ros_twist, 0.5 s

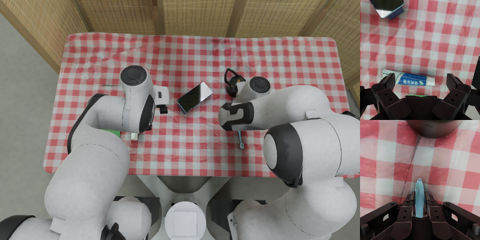R 435 -213 21, 0 0 -100, 12 -99 0, 14. L 373 170 182, 0 0 -100, -99 -11 0, 85. Camera 69 42 1092, 30 1 -95, 3 -100 0

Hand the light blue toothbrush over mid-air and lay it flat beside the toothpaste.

right_twist: {linear: {x: 0.000, y: 0.000, z: 0.043}, angular: {x: 0.00, y: 0.00, z: 0.00}}
right_gripper: {position: 0.000}
left_twist: {linear: {x: 0.000, y: 0.000, z: 0.000}, angular: {x: 0.00, y: 0.00, z: 0.00}}
left_gripper: {position: 0.085}
